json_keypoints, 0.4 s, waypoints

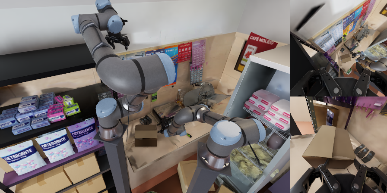R 560 109 -522, -9 78 -62, 94 28 21, 88. L 369 364 406, 46 -1 -89, 1 -100 2, 88. Camera -538 -82 748, 77 23 -60, 29 -96 0
{"right": {"points": [571.3, 16.1, -447.1, 509.6, 94.3, -533.0, 610.4, 124.5, -510.6]}, "left": {"points": [314.4, 365.7, 512.7, 369.4, 310.5, 406.8, 368.7, 418.1, 405.0]}}

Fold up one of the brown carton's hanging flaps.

{"right": {"points": [561.3, 30.3, -423.6, 499.8, 108.5, -509.6, 600.7, 138.6, -487.1]}}
